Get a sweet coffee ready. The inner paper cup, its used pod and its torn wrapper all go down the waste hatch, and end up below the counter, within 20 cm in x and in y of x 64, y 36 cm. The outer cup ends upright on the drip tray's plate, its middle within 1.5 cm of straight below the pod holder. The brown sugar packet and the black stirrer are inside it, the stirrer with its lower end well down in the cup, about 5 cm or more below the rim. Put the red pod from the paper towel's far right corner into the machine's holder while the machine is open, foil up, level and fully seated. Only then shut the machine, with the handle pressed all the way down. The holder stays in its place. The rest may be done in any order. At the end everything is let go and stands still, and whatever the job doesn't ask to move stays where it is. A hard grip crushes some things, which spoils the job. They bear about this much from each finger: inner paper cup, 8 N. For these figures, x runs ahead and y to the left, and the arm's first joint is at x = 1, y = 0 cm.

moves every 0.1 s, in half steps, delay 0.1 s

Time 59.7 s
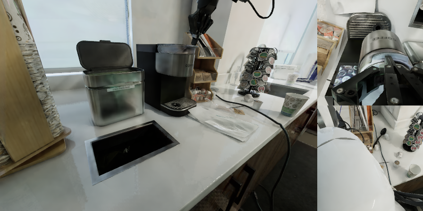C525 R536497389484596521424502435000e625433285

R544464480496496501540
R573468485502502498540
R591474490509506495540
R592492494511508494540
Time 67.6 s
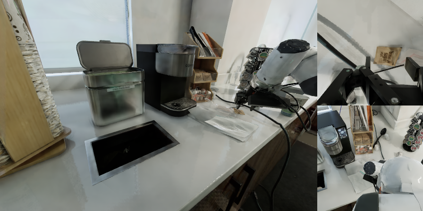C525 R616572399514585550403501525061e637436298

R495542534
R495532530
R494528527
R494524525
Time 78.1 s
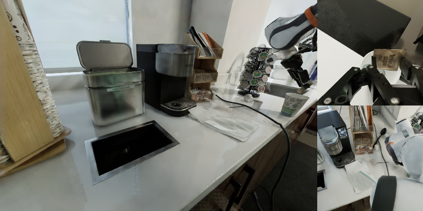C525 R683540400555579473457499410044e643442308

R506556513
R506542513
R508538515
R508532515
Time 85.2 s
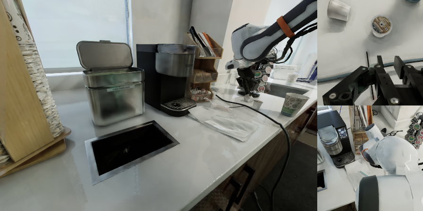C525 R629557417543590506519497402026e634445311

R441538501500478512500
R445534502500480512500
R451532500500482512500
R458528499500484510500
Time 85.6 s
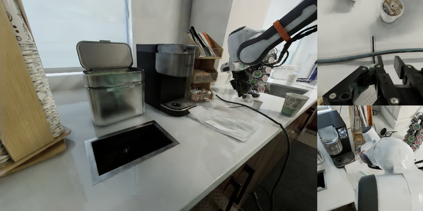C525 R621561418538592509528498404026e633445312

R464526500500486510500
R466524499500486510500
R468522499501488508500
R468522497501488508500
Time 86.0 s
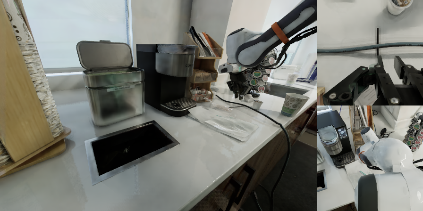C525 R618564418536593511533498406026e633446313

R468522497501488508500
R472518498501490508500
R478516497499492506500
R484514498499494506500
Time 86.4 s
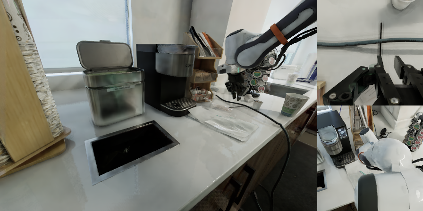C525 R615565418534593512535499407026e632447314

R484512498501494506500
R486512498501494506500
R486510498501494506500
R488510496499496506500
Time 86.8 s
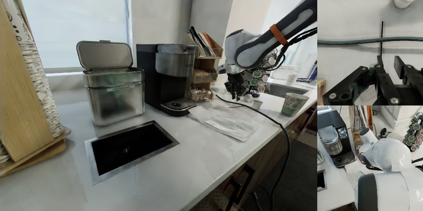C525 R614565418534593512537499407026e632447314

R493508495
R496504497
hold
hold
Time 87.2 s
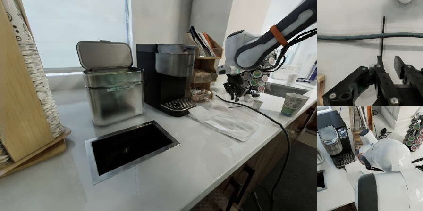C525 R613567418531594513538500408026e632447314

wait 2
R509516505500504500500
R513532508500508500500
R514544512500510500500
R514546514502512498500
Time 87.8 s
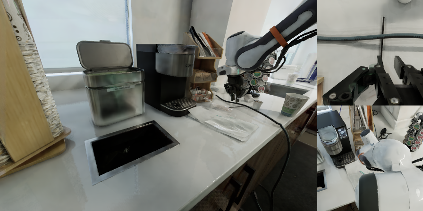C525 R614569418531594511537499407026e633448315

R511540518502510498500
R509530520504508499500
R509522522505506497500
R507514521505506497500
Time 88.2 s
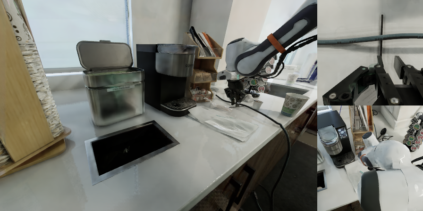C525 R616575418530595510534499406026e633450318

R507510521505504495500
R505508521505504495500
R507510521505504495500
R507510521505502495500
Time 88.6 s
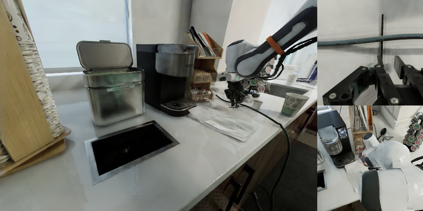C525 R616576418530595509534498406026e633451318

R507512521505502495500
R507512521505502495500
R507508521505502495500
R507504521505502495500
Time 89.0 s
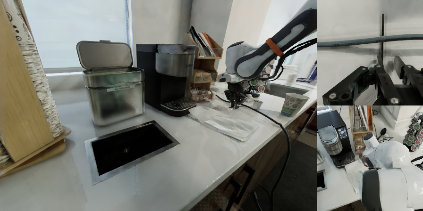C525 R617578418530595509534498406026e633451319

R505502521505504495500
R505500519505504495500
R505502519505502495500
R505502519505502495500
R504502515505502495500
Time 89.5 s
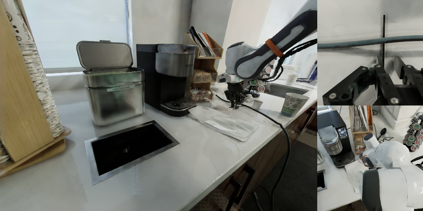C525 R617578419530595510534499406026e633452320

R500502510
R497500506
R498500502
hold
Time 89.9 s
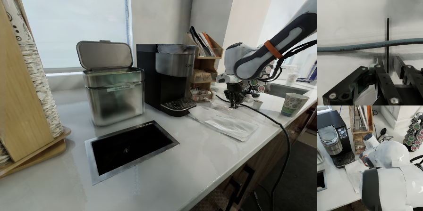C525 R617578421532594512533500406026e633452320

R501500496
R503500496
R503500496
R503500496
R503500496
R503500496
R503500496
R503500496
R503500496
R503500496
R503500496
R503500496
R501500496498500500473
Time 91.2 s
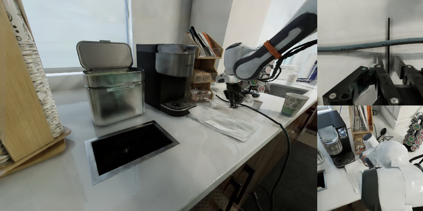C525 R617578421532594512533500406026e632453320

R501500496498500500473
R501500496498500500477
R498502498500500502487
hold
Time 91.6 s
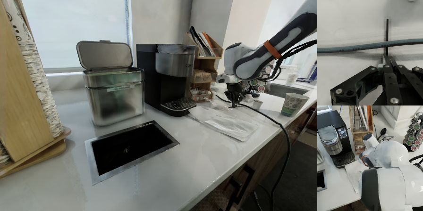C525 R618578421533594511533500405003e632453320

hold
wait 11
R479492493
R462484486
R437478476
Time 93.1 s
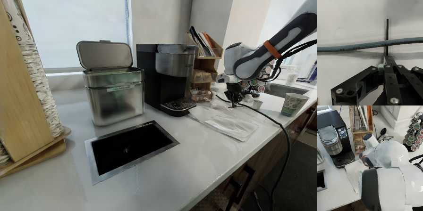C525 R617578421532594511532500405002e632452320

R420472469
R426470468
R462430470502508500498
R500392476506516503498
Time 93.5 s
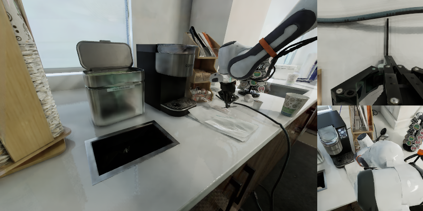C525 R604578418529595512534501406002e630452319

R546380479510528512498
R574384477513534518498
R591402472515540523498
R593418472518540527498
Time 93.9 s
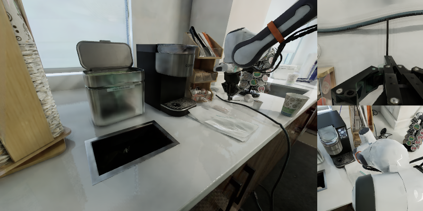C525 R607564417522597512522507403002e632445312

R589428471518540529498
R584430471518538529498
R582428470518538529498
R579426472520536527498
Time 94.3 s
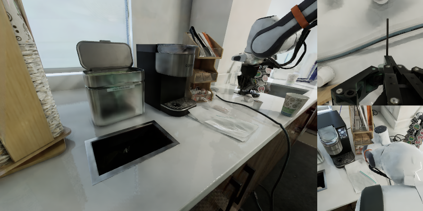C525 R621554416507598518495518402002e638438301

R579426472520536527498
R579428472518536527498
R579430472518536527498
R577432474518536529498
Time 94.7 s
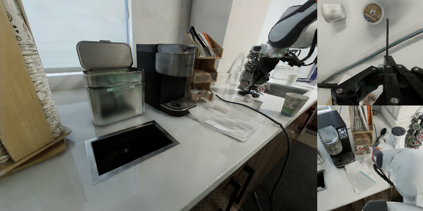C525 R633545414496596527471524407002e640433291

R575434475518536529498
R575438475518534529498
R572440477518534527498
R570442479518534529498
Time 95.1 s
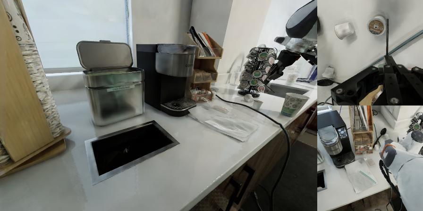C525 R644538413487593536451526416002e641431284

R568446480518534529498
R568450482518534529498
R567456484518534529498
R565460488515534531498
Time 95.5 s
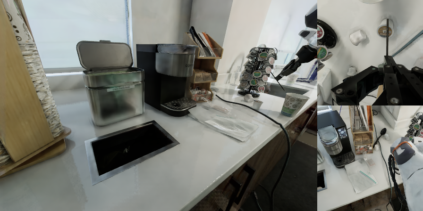C525 R655532412481586547431523431002e642430278

R562468490515534531498
R560474493515534531498
R555482496516530529498
R545488499514526525498
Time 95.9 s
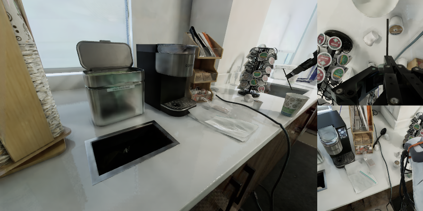C525 R667529411478578558416514448002e644429276

R536492502511520520498
R520492503508512513498
R513492506506508511498
R511494508507506509498
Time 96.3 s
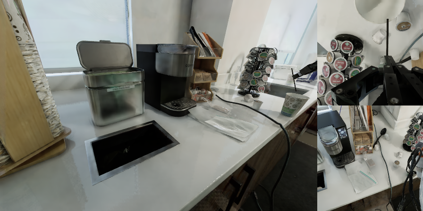C525 R674529410477572565408506461002e645429276

R513494510507506509498
R513496510505506509498
R513496510505504509498
R513494510505504507498
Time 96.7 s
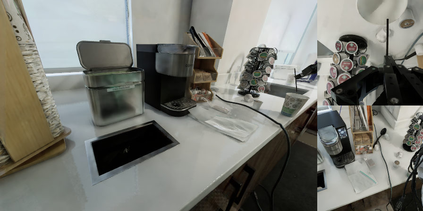C525 R676530410478570568406502467002e645430276

R510492512505502507498
R504490513505500505498
R500490514
R496488514504494501498
